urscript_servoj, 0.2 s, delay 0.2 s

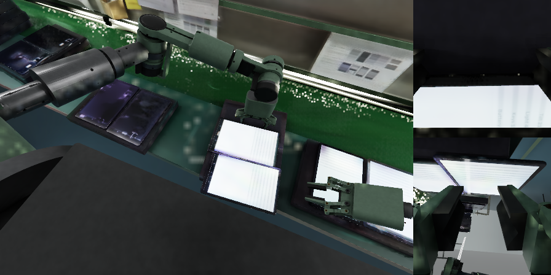R joints 103 -40 -119 -106 112 47 103, 363 -202 116, 1 87 -50, -99 -5 -11, 27. L joints 10 92 2 -66 -75 72 -90, 591 26 38, 14 -1 -99, 9 -100 2, 75. Torso joints 597. Base. Head 23 60. Camera 100 25 710, 46 20 -86, 38 -92 -1
servoj([1.7965, -0.7062, -2.0849, -1.8532, 1.9500, 0.8279, 1.7932]) # right
rq_move(164) # right
servoj([0.1745, 1.6099, 0.0363, -1.1508, -1.3048, 1.2596, -1.5746]) # left
rq_move(0) # left
set_torso([0.597])
set_base([0.000, 0.000, 0.0000])
set_head([0.4009, 1.0461])

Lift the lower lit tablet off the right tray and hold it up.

servoj([1.7953, -0.7083, -2.1183, -1.8489, 1.9979, 0.7854, 1.8268]) # right
rq_move(157) # right
set_base([0.000, 0.000, 0.0004])
